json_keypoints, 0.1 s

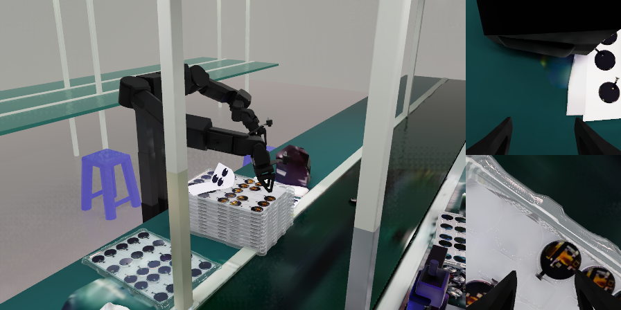R 672 -186 200, 22 14 -97, 63 -77 3, 50. L 356 317 166, 51 8 -86, 18 -98 1, 56. Camera 1376 -1470 861, -52 78 -34, 83 56 0
{"right": {"points": [645.7, -203.1, 315.6, 649.8, -158.8, 198.8, 694.0, -213.0, 200.8]}, "left": {"points": [295.6, 306.6, 269.3, 363.0, 279.3, 166.6, 349.7, 353.9, 165.9]}}

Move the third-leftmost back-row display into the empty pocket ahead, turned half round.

{"right": {"points": [652.6, -211.1, 314.4, 660.3, -165.4, 198.3, 700.1, -222.4, 199.4]}, "left": {"points": [295.8, 306.6, 269.3, 363.3, 278.8, 166.6, 349.8, 354.3, 166.0]}}
